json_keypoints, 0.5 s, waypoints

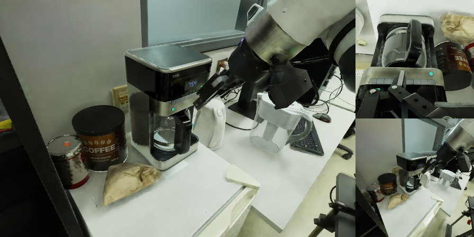R 601 148 444, 53 -6 -85, 14 99 2, 88. Camera 433 525 660, 46 -69 -56, -81 -59 7
{"arm": {"points": [537.3, 154.7, 545.9, 593.1, 94.2, 443.2, 608.2, 200.9, 445.2]}}

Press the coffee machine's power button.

{"arm": {"points": [551.6, 170.0, 539.5, 612.6, 108.6, 440.4, 625.7, 215.6, 440.8]}}
